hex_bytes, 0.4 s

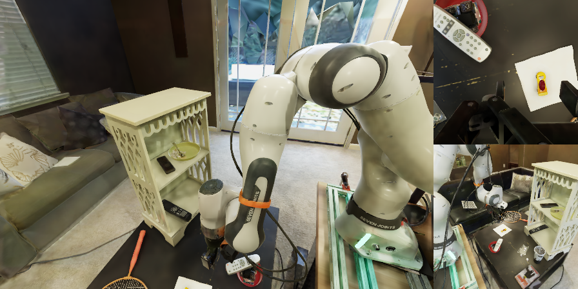R -27 701 341, 2 100 -7, -56 -5 -83, 62. Camera 967, -2 52 86, 100 4 0

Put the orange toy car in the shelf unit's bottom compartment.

752911A1B83867F7B7468
